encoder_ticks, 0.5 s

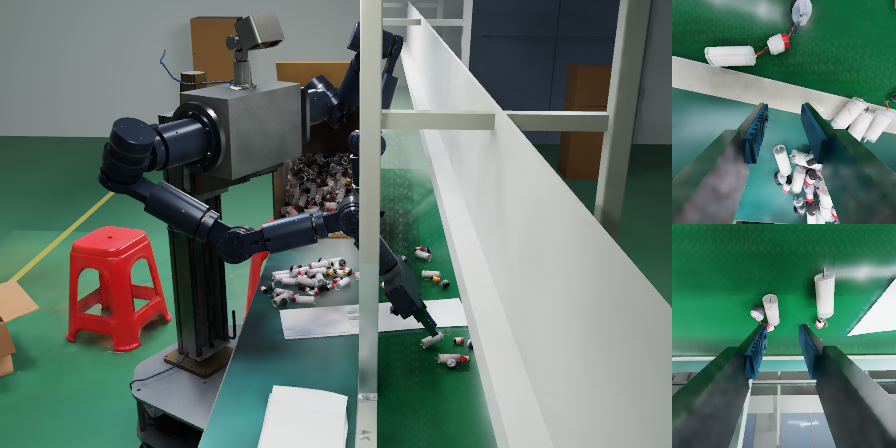R joints 150 -111 62 44 12 -69 5, 636 -119 78, 50 30 -81, -51 86 0, 31. L joints -54 109 -143 132 -112 -27 18, 232 270 69, 10 5 -99, 69 -72 3, 31. Camera 1254 -1414 842, -53 78 -34, 83 56 0
3753,781,2751,2546,2179,1264,2105,31,1435,3283,421,3545,774,1741,2253,31

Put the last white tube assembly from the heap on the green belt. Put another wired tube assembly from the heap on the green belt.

3753,781,2751,2546,2180,1264,2105,30,1445,3287,323,3533,676,1722,2068,30
